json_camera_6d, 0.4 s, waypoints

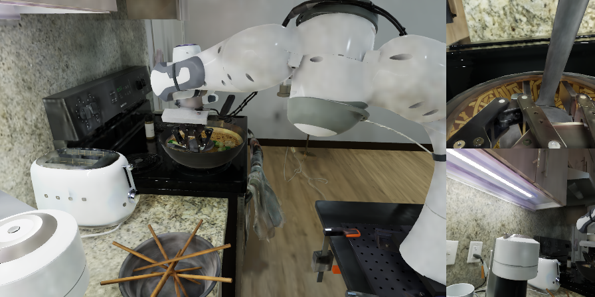R -100 14 936, 1 89 45, -98 -7 17, 38. Camera 491, 0 -91 -41
{"arm": {"position": [-0.100, 0.014, 0.936], "rotation": [-0.181, 0.442, -0.878, -0.983, -0.070, 0.167], "gripper": 0.038}}

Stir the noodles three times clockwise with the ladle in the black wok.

{"arm": {"position": [-0.099, 0.012, 0.933], "rotation": [-0.180, 0.435, -0.882, -0.984, -0.073, 0.165], "gripper": 0.038}}
